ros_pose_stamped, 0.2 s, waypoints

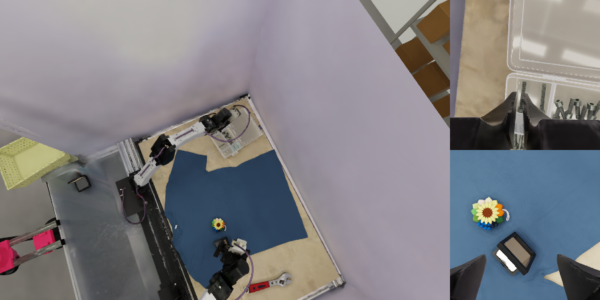R 330 -159 140, 39 51 -77, 73 -68 -9, 89. L 560 456 31, 49 28 -82, 24 -95 -18, 7. Camera 385 24 1313, 10 21 -97, 91 -41 0
right_pose: {position: {x: 0.3297, y: -0.1590, z: 0.1396}, orientation: {x: -0.869, y: -0.360, z: -0.293, w: 0.171}}
right_gripper: {position: 0.0890}
left_pose: {position: {x: 0.5603, y: 0.4563, z: 0.0313}, orientation: {x: -0.951, y: -0.092, z: -0.270, w: 0.123}}
left_gripper: {position: 0.0069}

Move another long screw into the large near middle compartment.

left_pose: {position: {x: 0.5611, y: 0.4573, z: 0.0193}, orientation: {x: -0.951, y: -0.095, z: -0.267, w: 0.123}}
left_gripper: {position: 0.0064}
